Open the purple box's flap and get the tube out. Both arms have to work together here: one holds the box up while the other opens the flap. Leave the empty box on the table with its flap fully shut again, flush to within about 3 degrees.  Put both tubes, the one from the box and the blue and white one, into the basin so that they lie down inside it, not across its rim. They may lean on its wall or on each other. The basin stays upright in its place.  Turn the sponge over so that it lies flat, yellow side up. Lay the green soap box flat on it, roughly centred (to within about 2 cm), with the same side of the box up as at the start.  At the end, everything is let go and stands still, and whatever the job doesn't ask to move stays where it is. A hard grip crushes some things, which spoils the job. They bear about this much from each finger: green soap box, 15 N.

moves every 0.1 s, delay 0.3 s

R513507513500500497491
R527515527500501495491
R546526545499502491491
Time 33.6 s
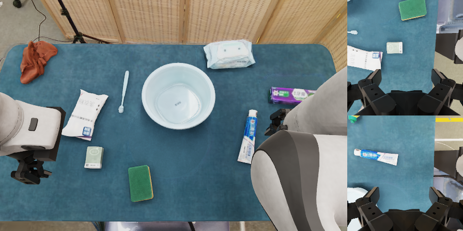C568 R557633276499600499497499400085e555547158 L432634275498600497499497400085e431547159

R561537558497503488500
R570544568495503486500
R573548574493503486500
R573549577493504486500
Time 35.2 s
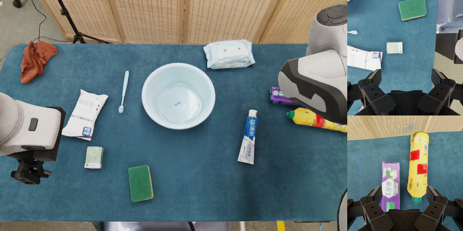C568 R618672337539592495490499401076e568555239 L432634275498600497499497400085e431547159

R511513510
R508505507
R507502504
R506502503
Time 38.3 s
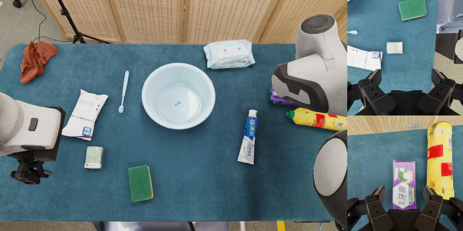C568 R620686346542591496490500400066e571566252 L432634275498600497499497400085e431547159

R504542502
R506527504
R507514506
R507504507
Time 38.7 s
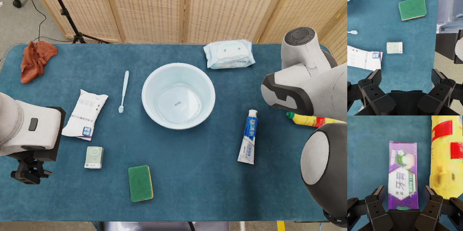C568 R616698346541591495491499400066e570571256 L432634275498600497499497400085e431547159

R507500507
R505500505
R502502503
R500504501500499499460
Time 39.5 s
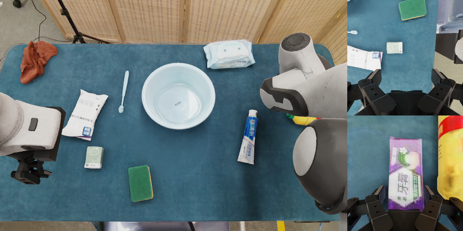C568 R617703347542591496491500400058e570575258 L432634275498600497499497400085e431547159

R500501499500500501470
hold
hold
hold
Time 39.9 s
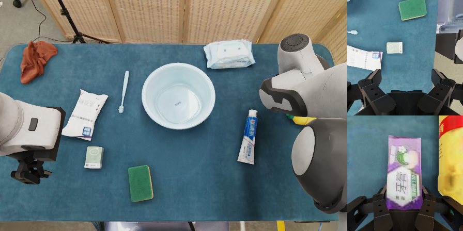C568 R617703347542591496491500400050e570575259 L432634275498600497499497400085e431547159

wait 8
R499481499 L505504518499501491495
R499460499 L509508536499503481495
R498437499 L515514559498505469500
R497417498499499500490 L516520576497506463500
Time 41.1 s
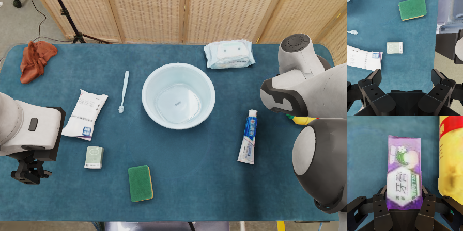C568 R618703347542591497491500400050e570575258 L432634276498600497499497400085e430547161

R483406495495491503490 L516525587496506460500
R470405492492482507490 L516528592495507460500
R455423488488472510490 L516529595496507461500
R446443484485465512490 L518528594497508461500
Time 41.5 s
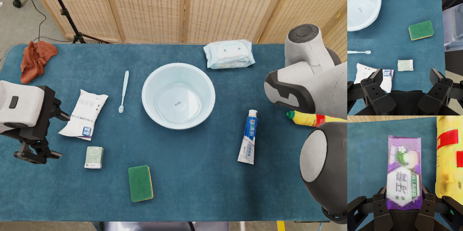C568 R619692349542591497493500400050e570570255 L437635288529596499495501400080e426543174

R442465481484461513490 L523527591499508462500
R441480480484460514490 L527527588500507463500
R443487481486459514490 L537527575501506468500
R444489482487458513490 L544527563501506473500
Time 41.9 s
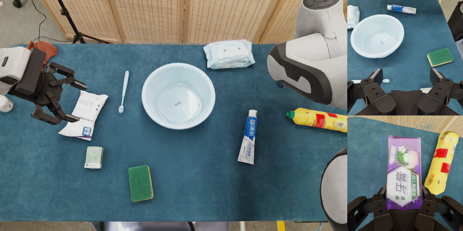C568 R611671351537593499516492402050e568561246 L442640310562578497492502400080e425540205

R445487482489458513490 L554523542501505482500
R445485481490458513490 L560518526501504488500
R445483481492457513490 L560512513501503493500
R445482481493456512490 L557508507502502496500
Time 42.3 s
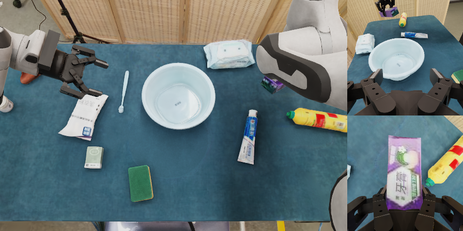C568 R593669349523597498562484423050e568557242 L454649334586551494489506401080e429552239

R445482481495456512490 L546507505
R445483480495456512490 L537508504
R445484480497456512490 L522508502
R446484480498456512490 L510507501
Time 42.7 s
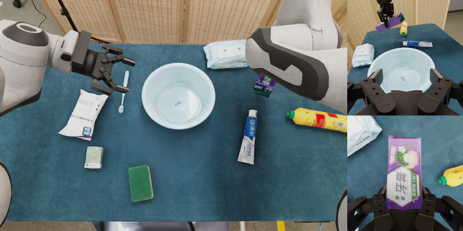C568 R577667348510599499591491459050e567556240 L472653338589544491486507401080e432558246

R446485480500456512490 L502507501
R447485480501456511490 L499506501
R447486480503456511490 L499505501
R447486481504456511490 L499505501
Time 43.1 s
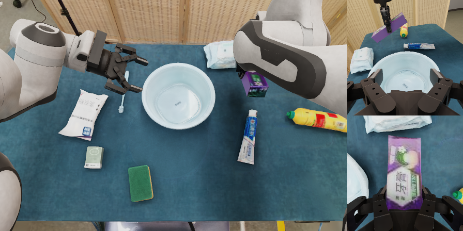C568 R563666347499600499600501498050e567554238 L480654339589544490485509402080e435558247

R447486481506456511490 L499505500
R447487482508456511490 L500504500
R447487482510457511490 L500502500
R447488482511457511490
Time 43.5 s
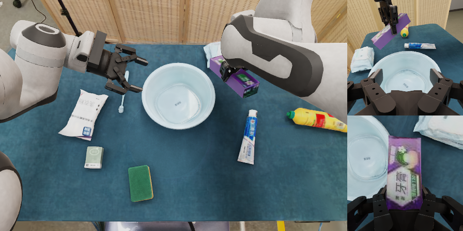C568 R548664346486599499589513543050e567554237 L480654339589544491486509401080e435558247

R448489482512458511490
R448490483513458511490
R451492484514460510490
R453494485514463509490
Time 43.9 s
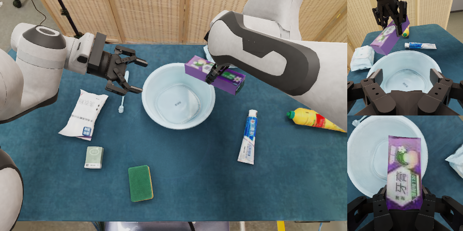C568 R531661344472596500555516582050e567553236 L480656339590544492487508401080e435558247

R460496487511470508490
R466498488509475507490
R477500489505484505490
R485502491502491503490
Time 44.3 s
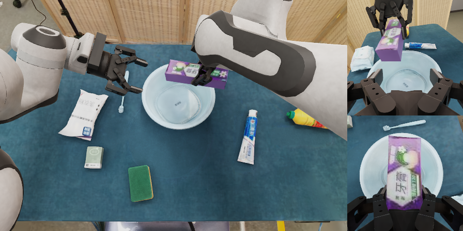C568 R517658342463593501517506598050e567553236 L480656339590544492487508401080e435558247

R491502491500496502490
R493502491
R493501491
R492501491
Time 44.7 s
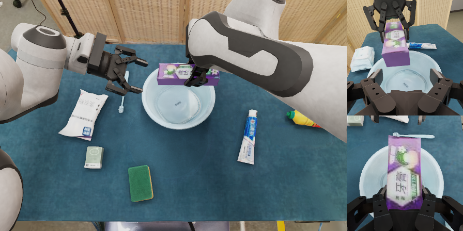C568 R512657342459591501501499600050e567553236 L480656339590544492487508401080e435558247

R493501491
R495501492
R499500495
R501499497
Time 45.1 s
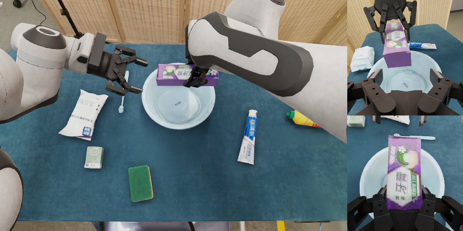C568 R511657341458591501500499600050e568553236 L480656339590544492487508401080e435558247

R503498499
R503498499
R503498499
R502498499
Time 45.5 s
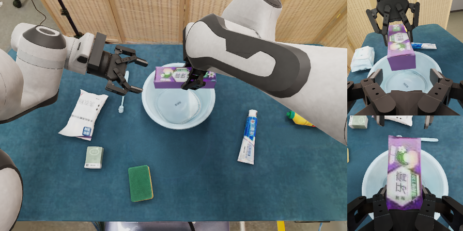C568 R509658340457590499499500600050e567553236 L480655339590544492487509401080e435558247

R502498499
hold
hold
hold
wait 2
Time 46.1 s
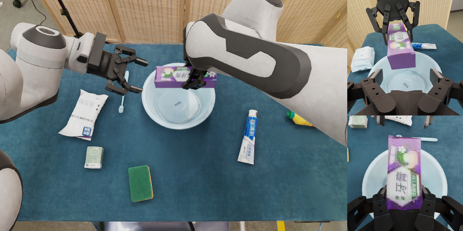C568 R510657340458591500499500600050e567552236 L480655339590543492487509401080e435558247

hold
hold
hold
hold
hold
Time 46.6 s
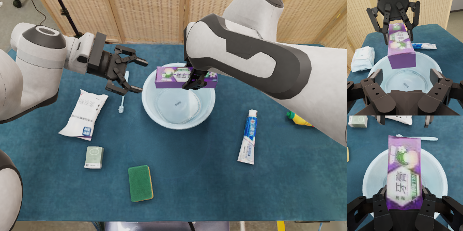C568 R510657339458591500500500600050e567552235 L480655339590544492487509401080e435558247

L511499501
L521499502
L530500502
L535502503
L533505502
L530508501
L520508500
L511508500497498500500
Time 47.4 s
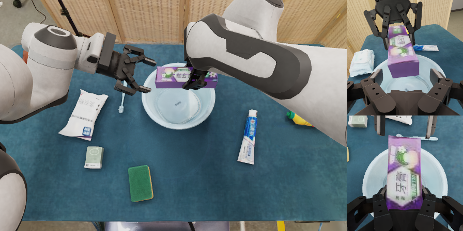C568 R510657339458591500500500600050e567552235 L486655339590543491486510402080e436558247

L504507501497498500500
L500506501497498500500
L500505507497498500500
L499504512497498500500
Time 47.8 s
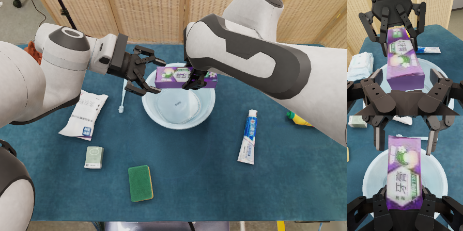C568 R510657339458591500499500600050e567552235 L494656339590544491485511402080e438559247

L499504518
L498503523
L499503521
L499503516
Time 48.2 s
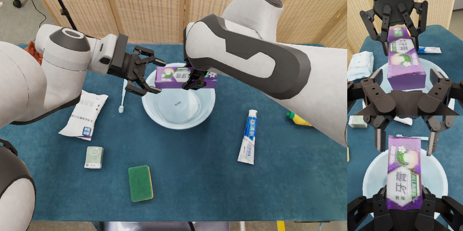C568 R510657339458591500499500600050e567552235 L494657340590544492486510401080e438559247

L500503511
R498501499 L499503510
R498501499 L499503509
R497501498 L498503508
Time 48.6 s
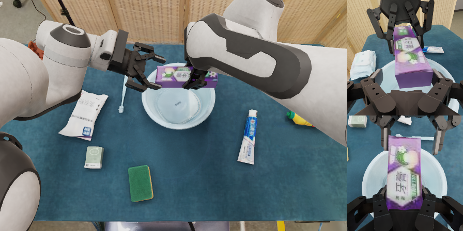C568 R511657340458591500500500600050e567552235 L493657343590544492487509401080e439561249

R496501497 L497502507
R496501497 L497502507
R496501497 L497501506
R496501497 L494501506
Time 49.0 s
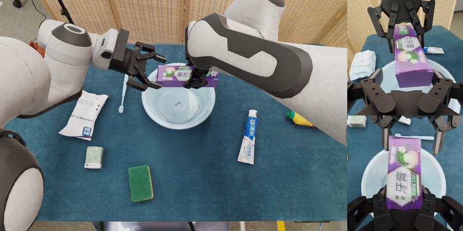C568 R511657340458591501500499600050e567552235 L494657344590543492487508401080e439561250

R496501497 L490500506
R496502497 L487499506
R496502497 L484498506
R498502497 L481496507
R499503496 L479494507
R500503496 L479490506
R500504495 L479486505
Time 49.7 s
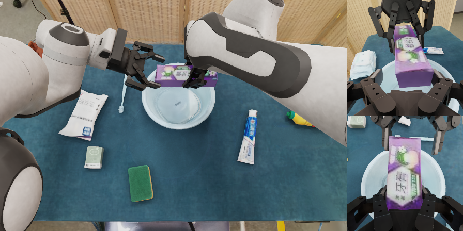C568 R510657341458591501500499600050e567552235 L492656344590542492487508401080e438562250

R500505495 L480482505
R500505494 L482478504
R500505494 L485474503
R500506493 L489471502
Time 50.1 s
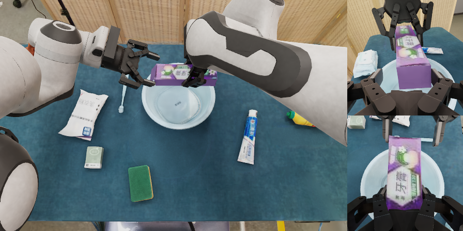C568 R510656341457590501500499600050e567552235 L488655345591541492488508401080e437561250

R501507493 L494469501
R500507492 L498468500
R500507492 L503468499
R499507491 L506469499
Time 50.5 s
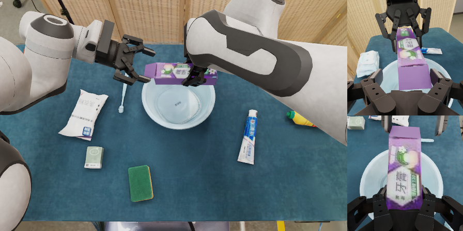C568 R510656342457590502501498600050e567552235 L485650346590542492488508401080e436560249

R499507491 L505476490
R499508491498498499490 L504482482
R500505497 L490484479
R501502501 L478485477
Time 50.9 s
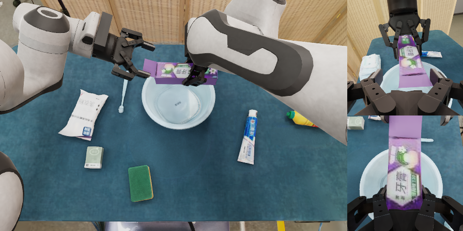C568 R510656341457590501501499600050e567552235 L486644346590542493488508401080e435558247

R502500504 L471484479
R502499505 L467483481
R502499505 L476486482
R502499504 L486491482498502501500
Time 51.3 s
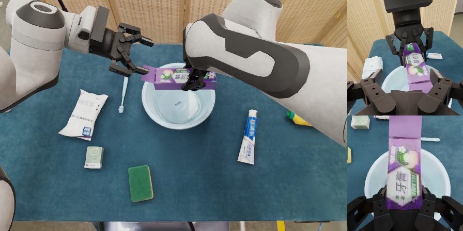C568 R509658338457590498499502600050e567552235 L484639346590543494488510401080e434556244

R502499502 L496495482498503501500
R501500501 L501498482498503501500
L501498482498503501500
L501498483498503501500
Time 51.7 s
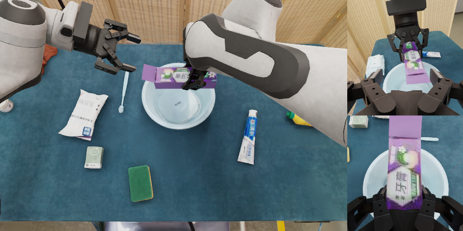C568 R510658339458591499499500600050e567552235 L477636346590543495490510401080e432555243

L501498485
L500497489
L500497493
L500498496
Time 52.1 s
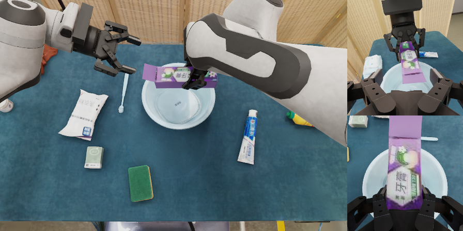C568 R510657340458591500499500600050e567552235 L477636343590543492487509401080e432554242

hold
L499502501
L499503503
L499502503
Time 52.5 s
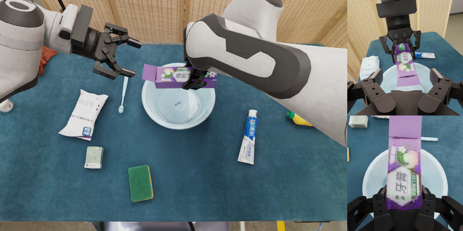C568 R510657339458591500499500600050e567552235 L477635341590543491486508401080e432553240

L500502503
L500502503
L500502503
L500502503
L500502503
L500502503
L500502503
L500501503
L500501503
L500500503
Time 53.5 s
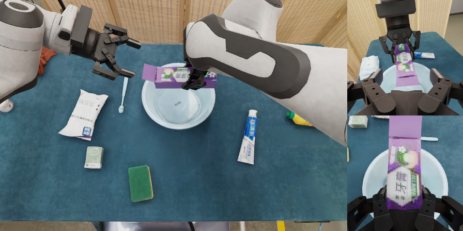C568 R510658339458591500500500600050e567552236 L477635340590543491487508401080e432553240

L500499503
L500499503
L500500502
hold
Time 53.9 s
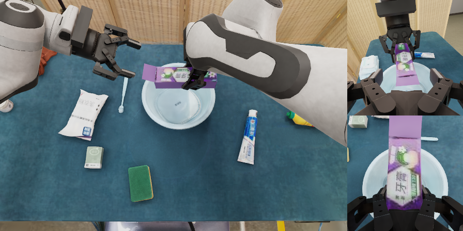C568 R510658339458591500500500600050e567552236 L477636340590543491487508401080e432553240

hold
hold
hold
hold
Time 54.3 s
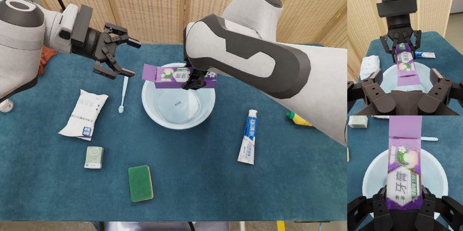C568 R510658339458591500500500600050e567552236 L477636341590543491487508401080e432553241

hold
R503515500501499494490 L489496499497495500466
R505531501501499487490 L477492497494490500466
R505545500500500482490 L472490495492488499468
R502554500499500481490 L471487492491487498483
R501556500499500481490 L481487490494490498500
R502555502500500481490 L491489489496493498500
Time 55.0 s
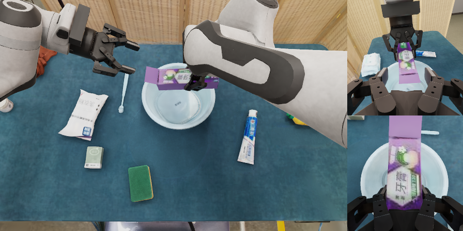C568 R512661340465594500499499600050e566553237 L474636342590544494490506401055e432553240

R505546504500500480490 L499491489497495498500
R507537505500500480490 L503493490498496498500
R509521508500500481490 L503494491498497498500
R511510509500500481490 L504494492498497498500
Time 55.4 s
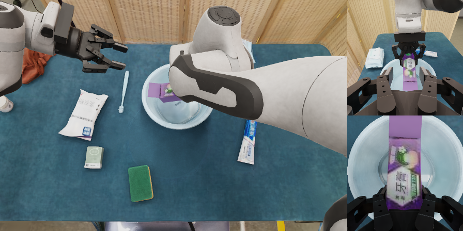C568 R513677338486599500499500600050e562557243 L467634342590544498497501400046e430552238

R514499509500501483490 L504494493499498498500
R516493509500501485490 L503495495
R517489508499501487490 L502497497
R519486506499500487490
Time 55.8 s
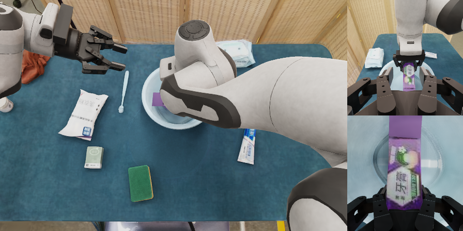C568 R515686338503600501498499600050e557560247 L467634341590544499499500400046e430551237

R521484505499500486490
R522483504500500485490 L499501502
R523482502500501484490 L499501502
R524482501500501483490 L499501502
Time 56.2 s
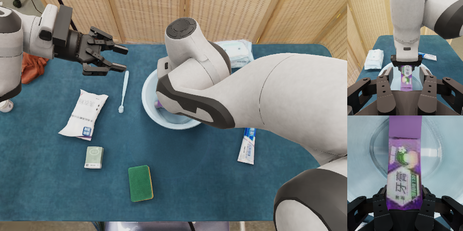C568 R519684339517599501499500600050e553560247 L468632339590543500500499400046e430550235

R524481501500501481490 L499501502
R525480501500501479490 L499501502
R524480501499501478490 L499501502
R524480501499501479490 L500501502
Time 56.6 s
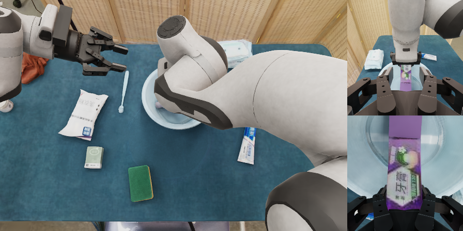C568 R525681340530595501499499600050e551560247 L468632339590543500500499400046e430550235

R522479500499501482490 L500501502
R520479501499501485490 L500501502
R518476501499501489490 L500501502
R517472501499501492490 L500501502
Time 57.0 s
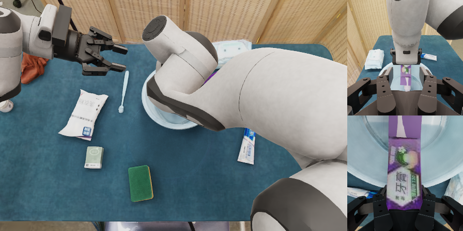C568 R529676340547588502498499600050e547560246 L468632340591543500500499400046e429550235

R514462501499501499490 L500501502
R513452500499500504490
R499454498498499518490
R486460495497500530490
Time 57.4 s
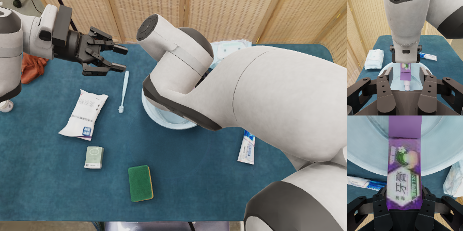C568 R533672340555584501499499600050e546560246 L468633340591543500500499400046e429550235

R472473493498499539490
R466485491498499543490
R462494489499499544490
R461499488499499544490
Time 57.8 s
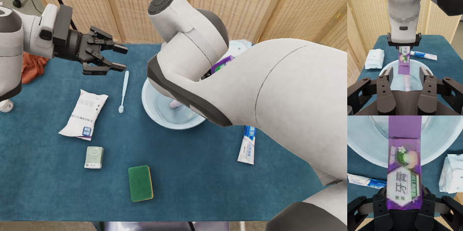C568 R532661342539592501500499600050e549555240 L468633340590543500500499400046e429550236

R462500489499499541490
R465499490500499539490
R471498492500499532490
R476497494501499526490
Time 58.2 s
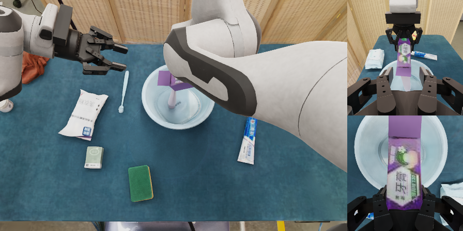C568 R521658342500600500500500600050e555551235 L468633340590543500500500400046e429550236

R483497495501499516490
R488498497501499510490
R491499498501499506490
R493499498500499505490
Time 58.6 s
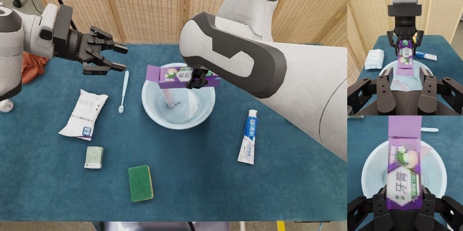C568 R513658340464593500500500600050e559551235 L468633340591543500500499400046e429550236

R494499498500499504490
R495499498500499504490
R497500499500499503490
hold
